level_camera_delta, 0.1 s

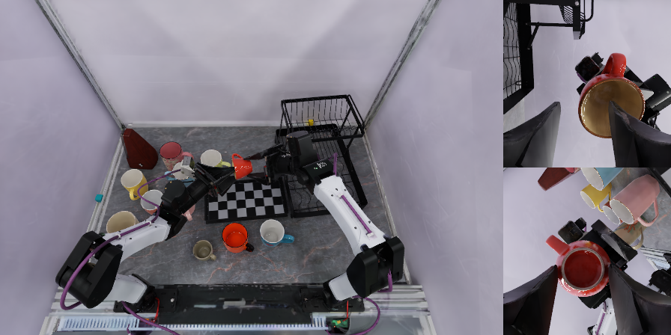R -3 700 442, -71 57 43, 18 73 -66, 52. L -64 730 434, 70 -3 71, -7 -100 2, 48. Camera 981, 0 85 53, 100 0 0

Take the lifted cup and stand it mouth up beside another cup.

R500500500500500500476 L509502504502500500501
